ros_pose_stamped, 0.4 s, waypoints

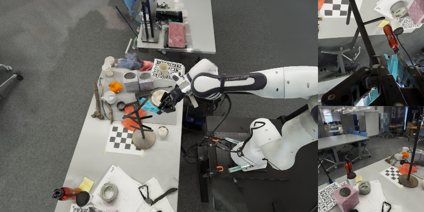R 554 -138 438, 65 40 -64, -26 91 31, 20. Camera 538 254 1244, 2 -46 -89, -100 -4 0
pose: {position: {x: 0.5535, y: -0.1377, z: 0.4382}, orientation: {x: -0.060, y: 0.903, z: 0.198, w: 0.376}}
gripper: {position: 0.0201}

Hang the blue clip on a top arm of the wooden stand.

pose: {position: {x: 0.5546, y: -0.1392, z: 0.4408}, orientation: {x: -0.060, y: 0.903, z: 0.197, w: 0.377}}
gripper: {position: 0.0000}
